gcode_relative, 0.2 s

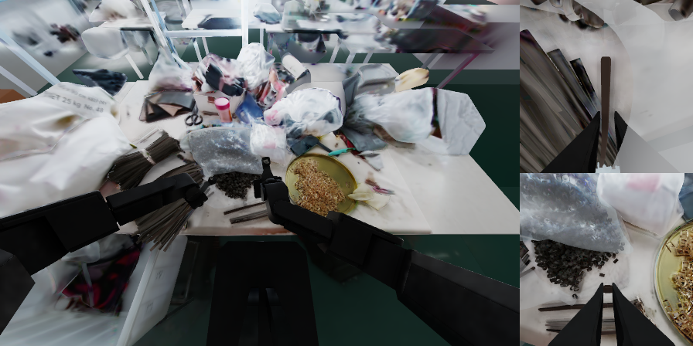R 472 6 102, 56 16 -81, 18 -98 -7, 12. L 417 286 15, -6 6 -100, -70 -72 0, 20. Base. Camera 216 24 639, 49 -1 -87, 0 -100 1

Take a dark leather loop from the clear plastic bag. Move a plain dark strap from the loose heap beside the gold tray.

T1 G91 G1 X0.0 Y0.0 Z0.0 A0.0 B0.0 C0.0 S0.0
T2 G91 G1 X0.2 Y0.5 Z-0.2 A0.1 B-0.1 C0.3 S0.0
